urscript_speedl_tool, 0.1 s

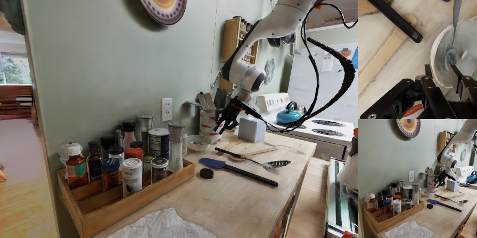R 207 229 778, -50 87 -5, -86 -50 -9, 30. Camera 331, 1 22 98, 100 -4 0

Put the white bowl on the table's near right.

speedl(in_tool([-0.012, -0.004, 0.104, -0.01, 0.00, 0.02]), a=5)
rq_move(169)
